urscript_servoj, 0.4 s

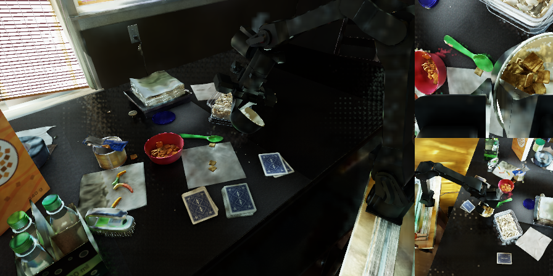R joints -15 108 82 -44 -17 32, 425 -63 117, 39 20 -90, -61 -67 -42, 4. Camera 96 477 503, 50 -61 -61, -80 -60 -6
servoj([-0.2675, 1.8867, 1.4289, -0.7673, -0.3014, 0.5619])
rq_move(244)

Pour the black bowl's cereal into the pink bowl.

servoj([-0.2696, 1.8744, 1.4527, -0.7973, -0.3118, 0.5665])
rq_move(250)
